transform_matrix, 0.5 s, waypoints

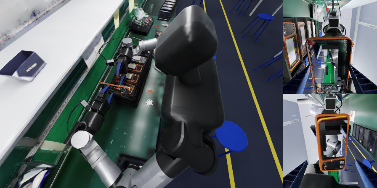R 353 -84 374, -1 100 -2, 0 -2 -100, 94. L 376 -4 368, 0 -100 -2, 0 -2 100, 78. Camera 127 285 884, 12 -50 -86, -97 -23 0
right matrix: 1.000 0.002 -0.006 0.353 0.006 -0.021 1.000 -0.084 0.002 -1.000 -0.021 0.374; gripper: 0.094
left matrix: 1.000 0.000 0.004 0.376 0.004 -0.024 -1.000 -0.004 0.000 1.000 -0.024 0.368; gripper: 0.078

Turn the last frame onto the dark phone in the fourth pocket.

right matrix: 1.000 0.000 0.004 0.354 -0.004 -0.004 1.000 -0.075 0.000 -1.000 -0.004 0.373; gripper: 0.095
left matrix: 1.000 -0.002 0.005 0.377 0.005 -0.010 -1.000 -0.006 0.002 1.000 -0.010 0.373; gripper: 0.037
